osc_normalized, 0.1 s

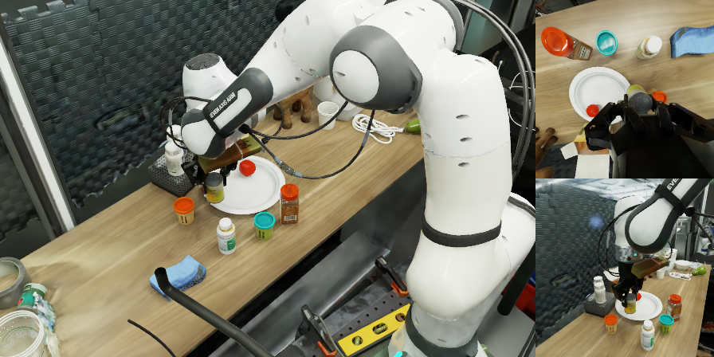R 570 136 108, 0 1 -100, 7 100 1, 43. Camera -209 529 995, 58 -41 -71, -58 -82 0

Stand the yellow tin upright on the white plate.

[0.038, -0.044, -0.011, -0.001, 0.006, -0.110, 0.94]
